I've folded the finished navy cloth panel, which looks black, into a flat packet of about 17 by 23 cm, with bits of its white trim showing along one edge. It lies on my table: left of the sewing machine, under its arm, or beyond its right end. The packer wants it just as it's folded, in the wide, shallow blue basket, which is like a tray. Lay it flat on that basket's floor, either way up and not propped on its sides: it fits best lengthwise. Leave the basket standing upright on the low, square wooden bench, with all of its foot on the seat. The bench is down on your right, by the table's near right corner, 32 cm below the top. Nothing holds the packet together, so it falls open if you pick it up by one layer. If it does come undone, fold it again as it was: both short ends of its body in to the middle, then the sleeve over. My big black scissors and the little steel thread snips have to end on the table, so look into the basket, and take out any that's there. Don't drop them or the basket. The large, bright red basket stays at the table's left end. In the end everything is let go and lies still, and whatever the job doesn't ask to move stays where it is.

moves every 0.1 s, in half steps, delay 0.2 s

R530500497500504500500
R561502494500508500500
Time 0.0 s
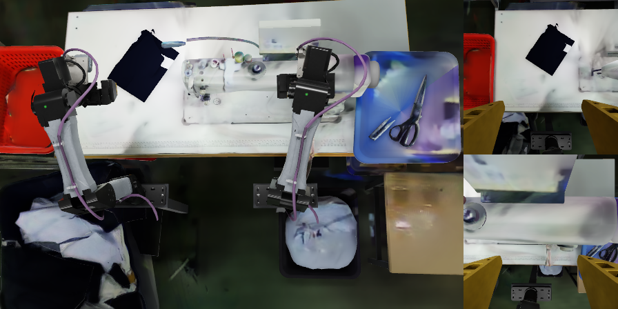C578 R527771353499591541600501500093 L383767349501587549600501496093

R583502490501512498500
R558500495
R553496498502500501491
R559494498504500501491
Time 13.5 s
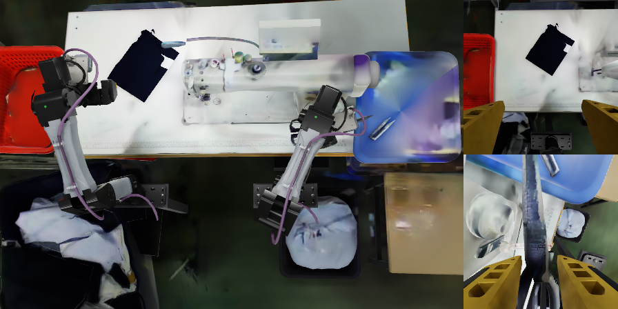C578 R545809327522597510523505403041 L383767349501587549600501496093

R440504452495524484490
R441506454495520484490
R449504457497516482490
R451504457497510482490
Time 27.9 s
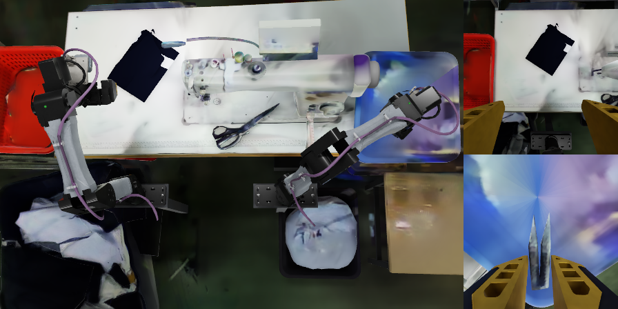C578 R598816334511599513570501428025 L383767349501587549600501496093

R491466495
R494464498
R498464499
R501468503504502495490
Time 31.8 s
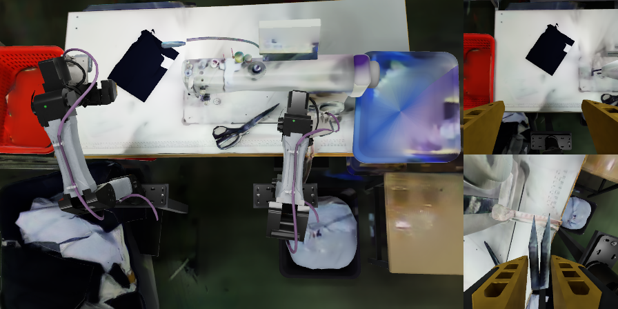C578 R527817326514598511529506404025 L383767349501587549600501496093

R448544498490516493490
R453542504492512493490
R452546512496508492490
R450550518500506494490
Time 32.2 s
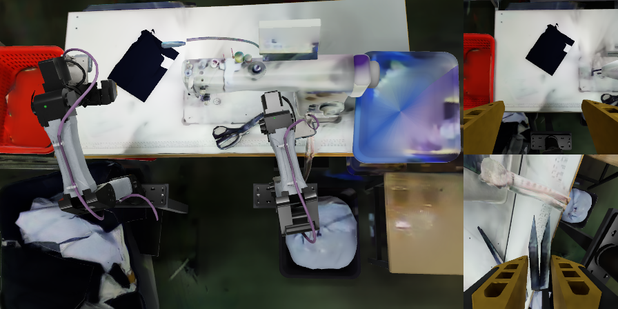C578 R516822326513599506526502404025 L383767349501587549600501496093

R457548516500504494490
R469552518500506494490
R481552519500506494490
R486554517500504494490
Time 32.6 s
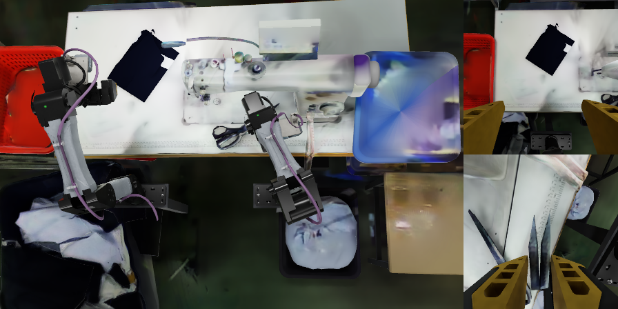C578 R508828329513599506525502403025 L383767349501587549600501496093

R493544510
R496538507
R501536504497498495490
R502536501496498492490
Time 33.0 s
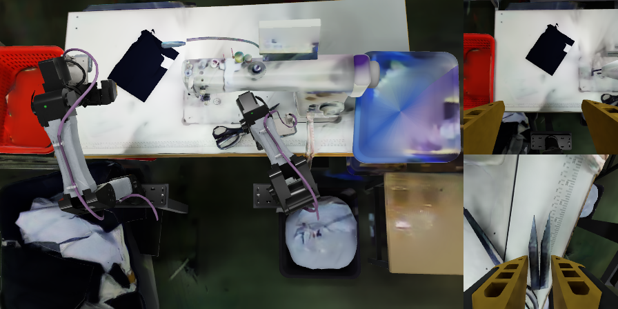C578 R505834331513599506523503403025 L383767349501587549600501496093

R504536499496498492490
R505530497496498492490
R506530495496498492490
R506530494496498492490
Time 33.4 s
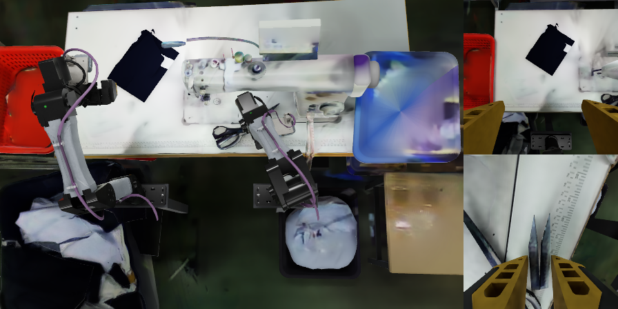C578 R504838333513599507523504403025 L383767349501587549600501496093

R507530492494498492490
R509524490494496492520
R509520492494496492520
R509516490494496492517
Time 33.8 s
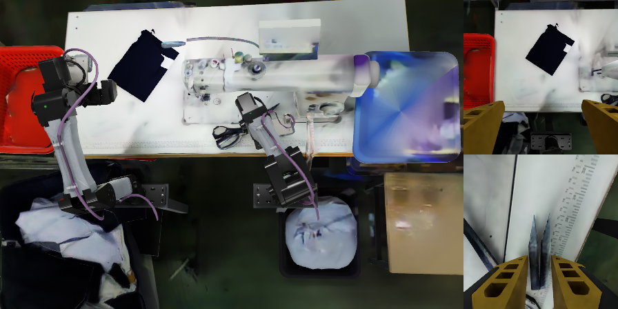C578 R504840333513599507522504403026 L383767349501587549600501496093

R510516488494496492500
R511514487494496492500
R511514487492496491500
R510512488494496492500
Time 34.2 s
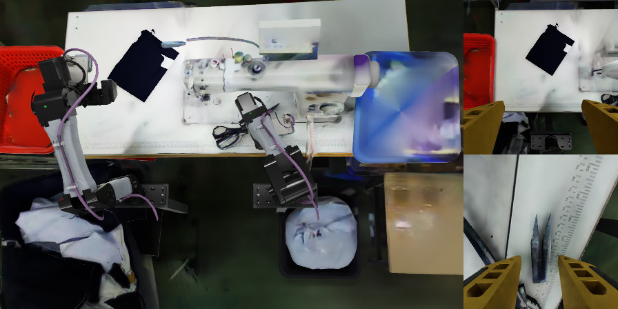C578 R504840333513599507522504403043 L383767349501587549600501496093

R508508494495498494500
R508502496
R506500500
R504500499
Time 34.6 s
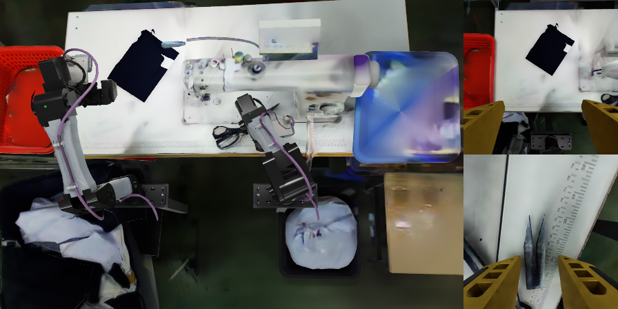C578 R505842332515599505523501403043 L383767349501587549600501496093

hold
hold
hold
R503478497
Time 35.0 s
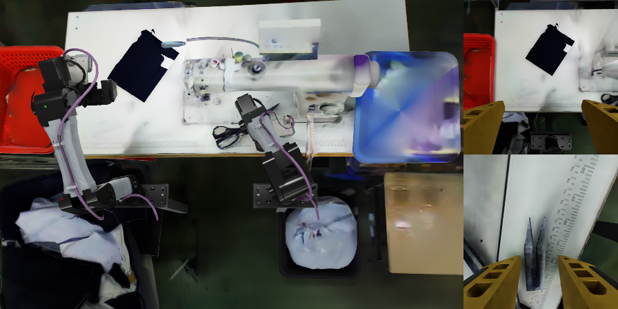C578 R505842332515599505524501403043 L383767349501587549600501496093

R504456495
R514428483
R520402477
R549396465506502502500
R578402453504502501500
R593422451502502501509
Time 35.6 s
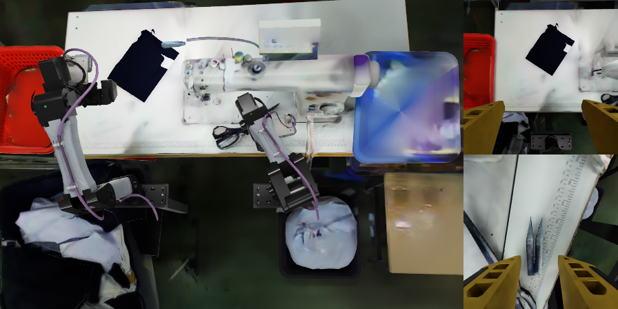C578 R507831330514599508524504403043 L383767349501587549600501496093

R589436457502498501509
R580446464502494501505
R554456475503492503500
R550458480507490504505
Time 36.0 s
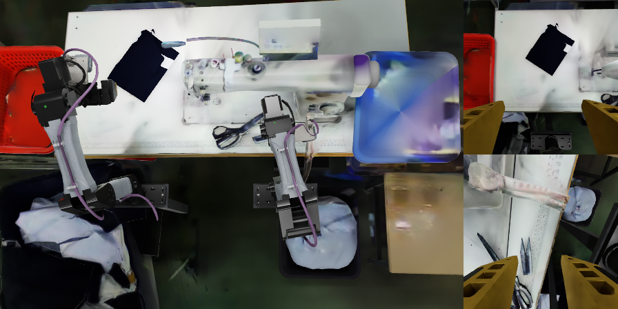C578 R523822324515598510517508402051 L383767349501587549600501496093

R553458483512490508505
R568456484518494510500
R546460493518490510500
R544464499520484510500
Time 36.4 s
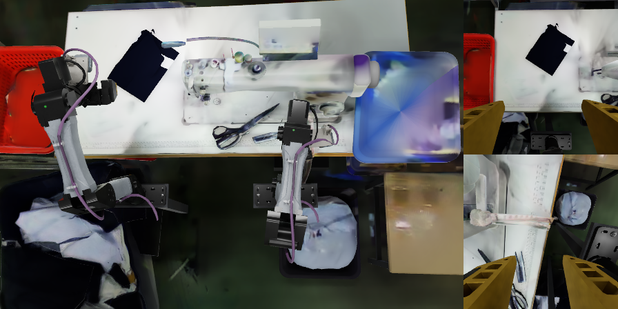C578 R535818319515598511513510401056 L383767349501587549600501496093

R549466503524484510500
R569464501531490510500
R553464512530486505500
R557464520534482504506
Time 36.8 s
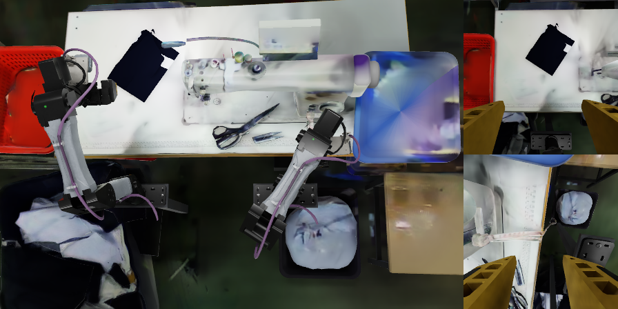C578 R546816313510598515508514401056 L383767349501587549600501496093

R568466523537484503506
R588464519541492502500
R574464525537490495500
R578462526540488492500
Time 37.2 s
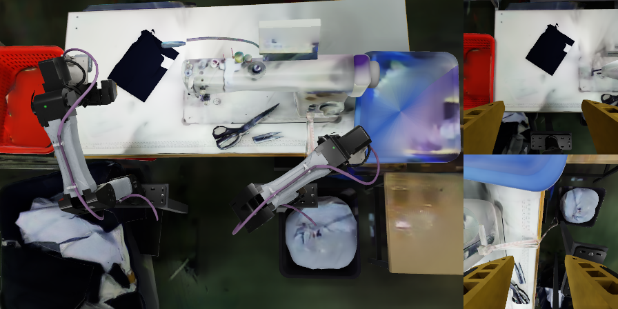C578 R554815310502597522504522403061 L383767349501587549600501496093

R585458522541490490500
R604460516542496492500
R584464520535494490500
R584464520535494490505
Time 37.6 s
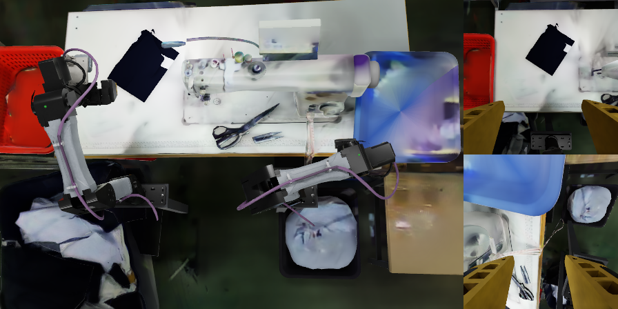C578 R565814309498594533501533406061 L383767349501587549600501496093

R589464515535496490505
R605466508536502492500
R606472504536502492500
R605474508536500492500
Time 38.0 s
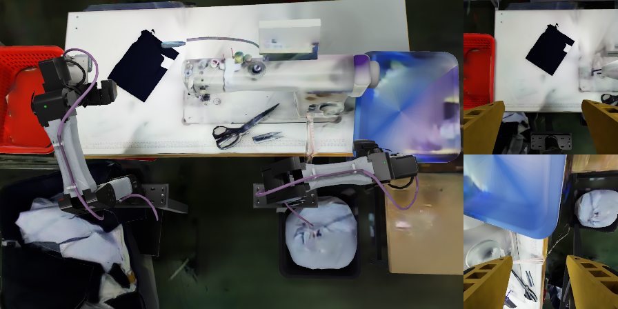C578 R577813308497591542500542409066 L383767349501587549600501496093

R601474506535500490500
R601476506532502491500
R597478505530502491500
R591478505530502492500
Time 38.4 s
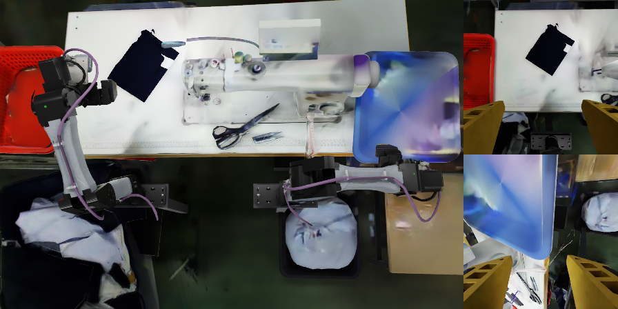C578 R591814306496586551497551414066 L383767349501587549600501496093

R562478509525502493500
R551478510523502495500
R545476510522502496500
R550476507522502496500
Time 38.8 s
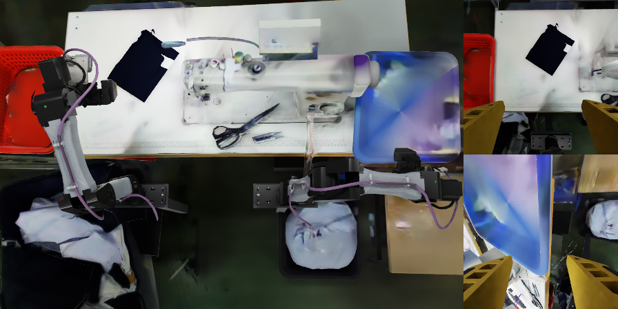C578 R602815305497583556496556417066 L383767349501587549600501496093

R542480507521504498500
R531480508520502498500
R527476508520502498500
R529476509520502498500
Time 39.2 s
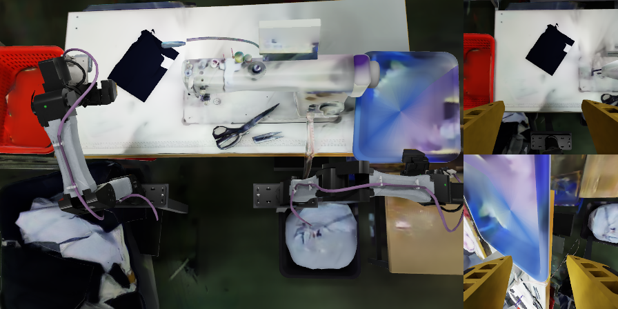C578 R607816304498581558495558419066 L383767349501587549600501496093

R529476509520502498500
R527478508520504498500
R522478509517504499500
R518476510517502499500
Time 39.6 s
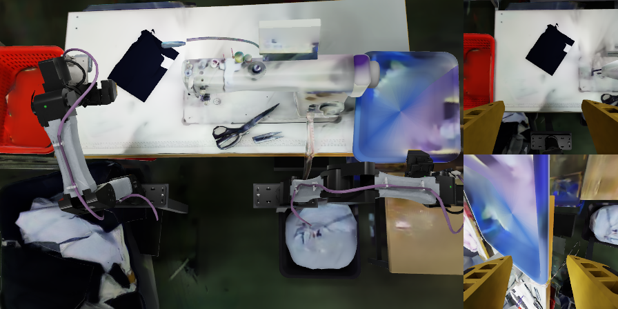C578 R610816303498580560495560420066 L383767349501587549600501496093

R515476511516502497500
R512476510516502497500
R510478509516502497500
R510476509516502497500
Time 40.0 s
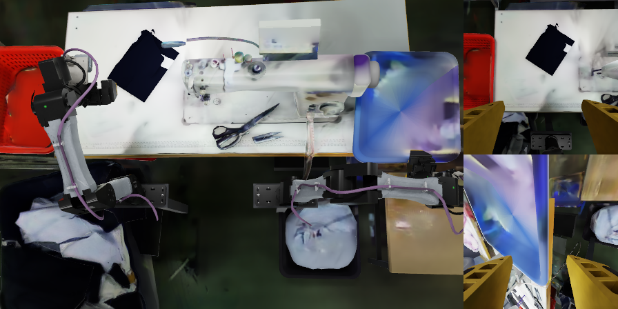C578 R611816303497580560495560420066 L383767349501587549600501496093

R510476509515502498500
R510478509513502498500
R507486511511502499500
R501494509506500500500
